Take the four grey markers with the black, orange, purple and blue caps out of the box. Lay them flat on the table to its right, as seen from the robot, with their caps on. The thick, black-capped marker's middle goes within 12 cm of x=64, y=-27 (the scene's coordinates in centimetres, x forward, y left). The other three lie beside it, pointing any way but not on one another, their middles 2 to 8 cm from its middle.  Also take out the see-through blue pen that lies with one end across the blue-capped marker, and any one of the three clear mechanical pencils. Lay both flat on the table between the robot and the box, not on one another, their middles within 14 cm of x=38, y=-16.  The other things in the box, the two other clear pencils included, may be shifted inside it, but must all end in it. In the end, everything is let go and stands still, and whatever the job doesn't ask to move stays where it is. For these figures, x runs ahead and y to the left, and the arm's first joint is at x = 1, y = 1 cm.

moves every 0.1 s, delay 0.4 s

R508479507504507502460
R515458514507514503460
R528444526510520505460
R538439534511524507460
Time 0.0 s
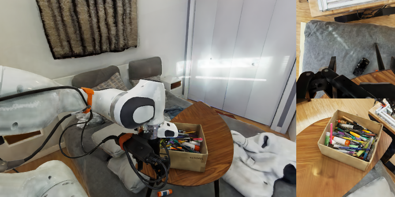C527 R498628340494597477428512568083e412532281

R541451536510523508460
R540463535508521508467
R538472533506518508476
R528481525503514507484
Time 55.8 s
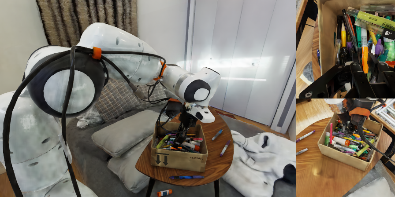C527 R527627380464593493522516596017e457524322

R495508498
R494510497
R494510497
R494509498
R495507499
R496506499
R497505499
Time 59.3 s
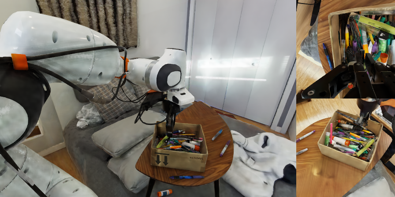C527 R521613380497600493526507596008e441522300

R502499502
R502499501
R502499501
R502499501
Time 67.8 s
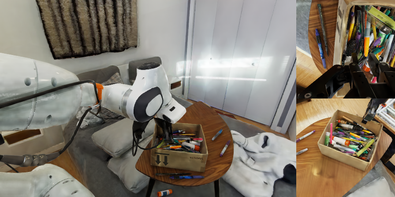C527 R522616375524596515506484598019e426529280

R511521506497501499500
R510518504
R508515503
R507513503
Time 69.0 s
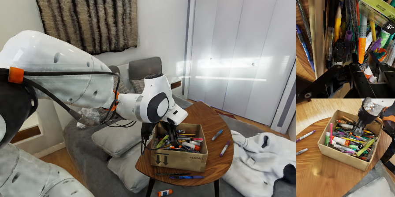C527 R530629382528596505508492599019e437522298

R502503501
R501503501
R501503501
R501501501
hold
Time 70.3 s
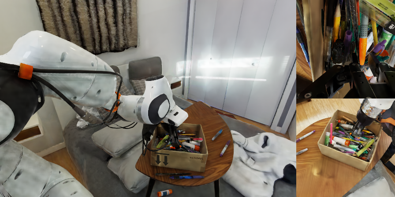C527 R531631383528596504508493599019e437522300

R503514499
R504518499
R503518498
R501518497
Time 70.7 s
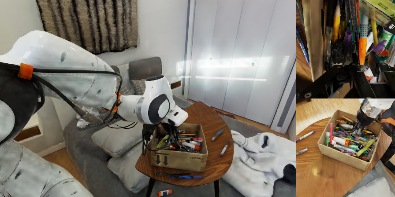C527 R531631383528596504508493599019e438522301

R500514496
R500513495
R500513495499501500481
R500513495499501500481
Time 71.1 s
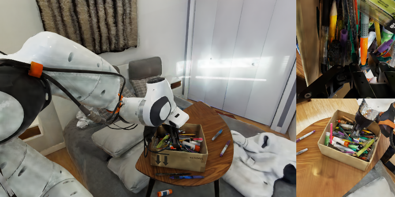C527 R532633384529596505508492599019e439522303

R500513494498501501484
R499513492498501501489
R499513492498501501489
R499513492498501501489
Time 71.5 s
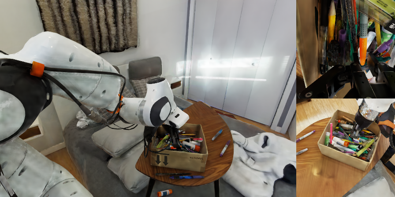C527 R532634384529596506508492599016e439522303

R499513492
R499513492
R499513492
R499513492
R507504490
R515495489
R523486487
R530477486
R530470487498500504490
R523468490498499508490
R513467495498498515490
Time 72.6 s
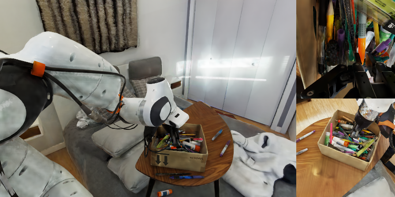C527 R533633384529595506508491599011e440522303

R506467499499498520490
R502467503499498523490
R501467505500497524490
R500478506500497518490
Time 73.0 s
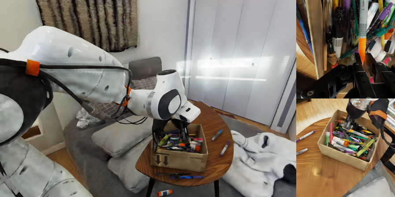C527 R542625380527596504511493599010e441522303

R500488506500497512490
R498497506500497507490
R495501505500497505490
R494501504501497504490
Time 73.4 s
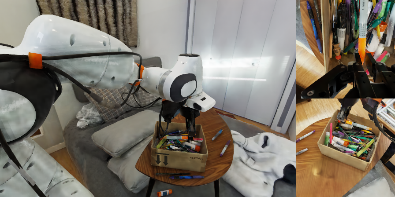C527 R543614379508600503513496599010e444522305

R494499502501497504490
R495498501501498503490
R497498500
hold
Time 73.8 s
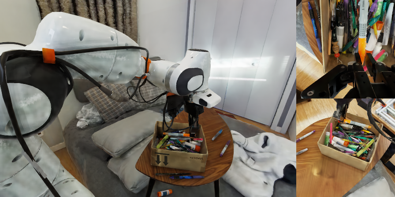C527 R544613380503600502513498599010e447522308

hold
hold
hold
hold
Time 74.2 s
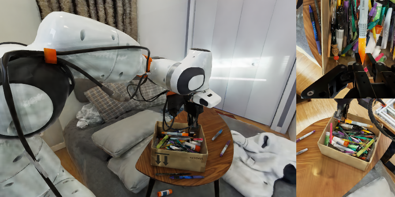C527 R543612380501600502511498599010e448522308

R510495510500494500490
R520490520500489500490
R526487525500486500490
R532487530499484500490
R536488533498483500490
R535489532497483500490
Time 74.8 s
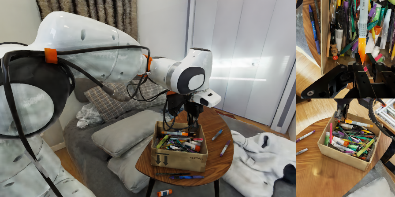C527 R544612381500600503508497600010e449522309

R537490533497483499490
R539491534498482499490
R538492532498484499490
R539494533498483500490
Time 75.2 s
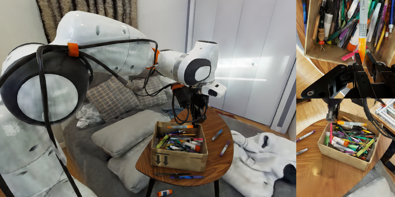C527 R551607389500600504491496600010e454523317

R541496534498483500490
R540497532498484499490
R542501532498483499490
R543504533498483499490
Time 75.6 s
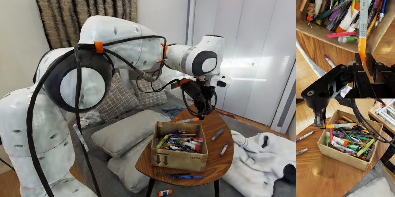C527 R559604399500600503473497596010e461526328

R542505531498484500490
R542512532498483500490
R542518532498482499490
R540520529499484499490
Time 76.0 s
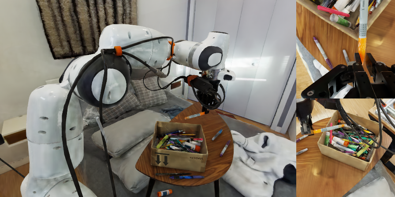C527 R568602409499600503456497590010e469533339

R536528525499484499490
R533535522499483499490
R528535518500484500490
R522540512500486500490
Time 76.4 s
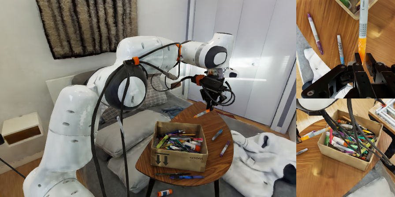C527 R577605418499600501440499580010e478542349

R518543507501487500490
R515542505501488499490
R513544503502492498490
R510543501502496498490
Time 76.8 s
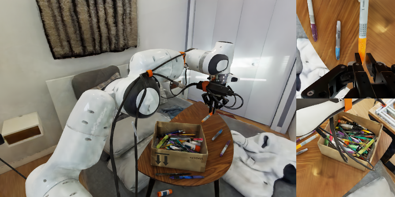C527 R583615424499600499427500568010e486553355

R507541499
R505536498
R504524498
R503520498
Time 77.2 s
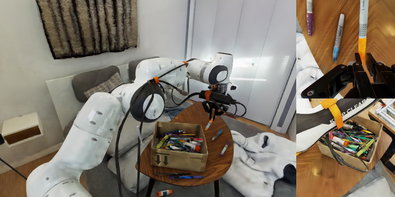C527 R586628426499600498419500559010e489558358

R503517498
R503516499
R503516499
R503513499
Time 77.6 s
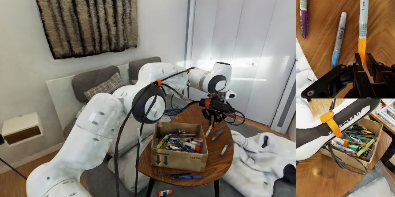C527 R587638426499600498419501558010e489559358

R503513499
R503513499
R503512500
R503511500
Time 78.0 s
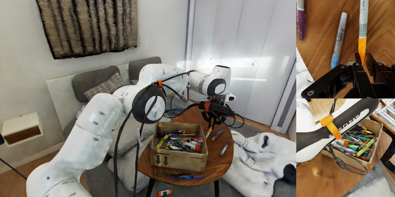C527 R587641426499600498419501558010e489560359

R503511500
R503509500
R503507500
R503505500
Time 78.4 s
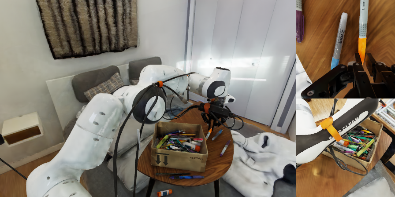C527 R587644426499600498419501558010e489560359

R503505500
R503504500
R503504500
R502504499
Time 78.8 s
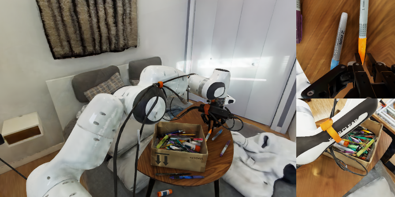C527 R587645426499600498419501558010e489560359

R500504498
R499504497
R499504497
R499504497
R499504497
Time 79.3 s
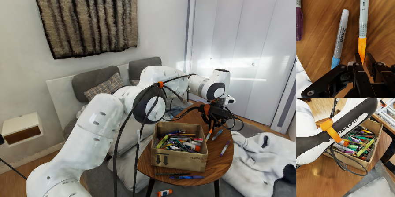C527 R588645427501600499419501558010e489560359

R499504497501501501517
R499504497501501501517
R499504497501501501516
R499501498501501501509
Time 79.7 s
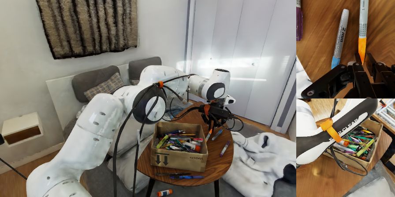C527 R588645427501600499419501558010e489560359

R499496500
R499496500
R499496500
R499496500
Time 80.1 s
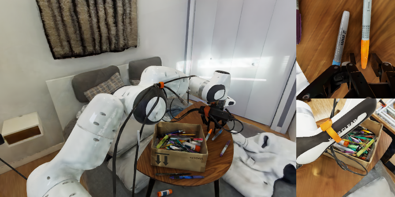C527 R588647426500600499419500559026e490560359

R499496500
R499497500
R499498499
R497477498498503500500
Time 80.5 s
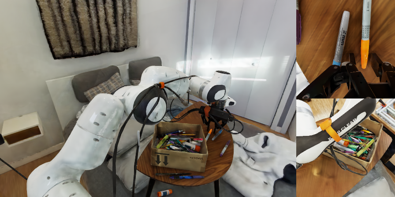C527 R588647426500600500419500559027e490560358

R496456497497507501500
R488440490494513502500
R483431483492518501500
R475436473489522501500
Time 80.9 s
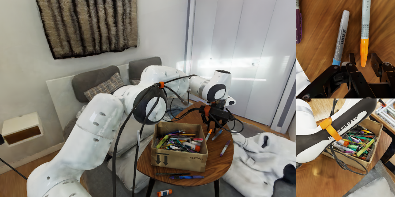C527 R588646426500600500419500559027e489559358

R467444465487523500500
R464458464487521500500
R463470463488519500500
R464478462489518500500
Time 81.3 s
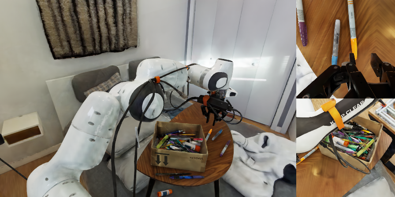C527 R584633425497600500425498566027e488556356

R464483461490518500500
R463485460490517500500
R462486460490517500500
R461488459490517500500
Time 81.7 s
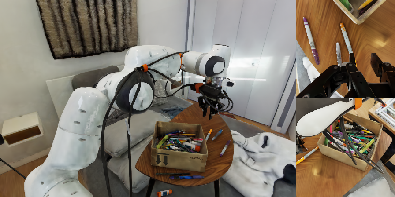C527 R573616417493599492441502581027e480546352

R460490459490517499500
R461492459490517499500
R461495459491517499500
R461498458491517499500
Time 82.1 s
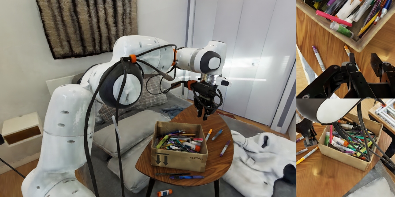C527 R563612408489599487455507589027e473538346

R462500458491517499500
R463504459491517499500
R464508460491517499500
R466510461491516499500
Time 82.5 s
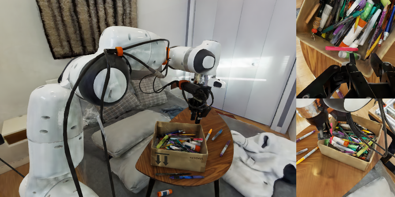C527 R553610399486598483467512594027e467532339

R470517463491517499500
R474522466491517498500
R479525470492516498500
R489519478494512497500
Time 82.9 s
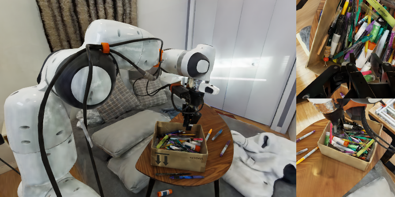C527 R539612388480596479483518597027e460527330

R496518483495508496500
R501517487496506495500
R503516489497505495500
R505514490497504495500
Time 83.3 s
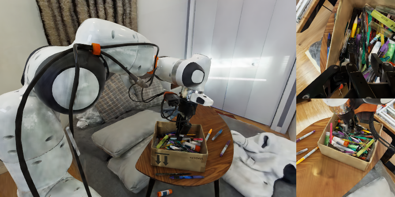C527 R529619379473593476497524597027e457524324

R506511491497504495500
R508507492497503495500
R508505493497503495500
R509504493498503496500
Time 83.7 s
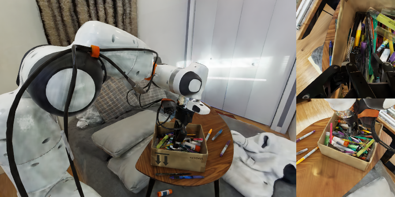C527 R526626376472593475502526597027e456524322

R509505493498503496500
R510504494498503496500
R510502495498503496500
R511499496498503496500
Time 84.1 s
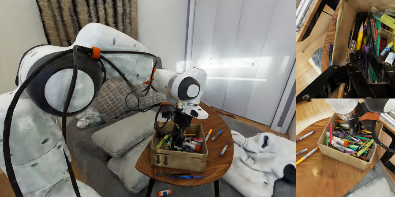C527 R524629375472593475503527596027e456524322

R511497497498502495500
R512496497498502495500
R512496497498502496500
R512496497498502496500
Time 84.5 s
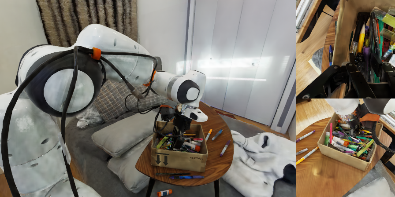C527 R524632374472593475504527596027e456524321

R510496498498502496500
R508497499498501497500
R505497500
R503498501
